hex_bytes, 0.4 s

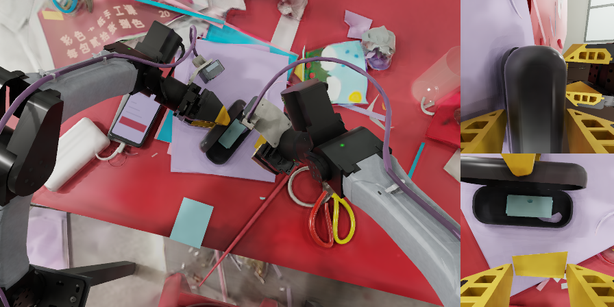R 82 666 196, -37 87 31, 57 -5 82, 44. L -9 685 244, 86 32 -39, 25 -94 -21, 50. Camera 736, 1 97 25, 100 -2 0

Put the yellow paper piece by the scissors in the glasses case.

8647BB8627EC853853935800800800800800800827
